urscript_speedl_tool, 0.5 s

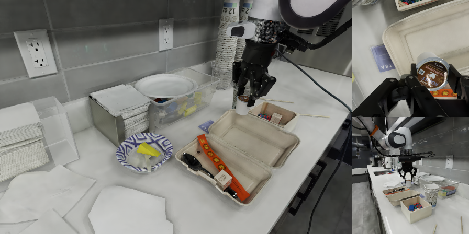R 212 270 540, -1 100 3, 44 4 -90, 44. Camera 422, 2 53 85, 100 -4 0

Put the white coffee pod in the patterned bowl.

speedl(in_tool([-0.266, -0.010, 0.020, 0.00, 0.00, -0.05]), a=5)
rq_move(243)
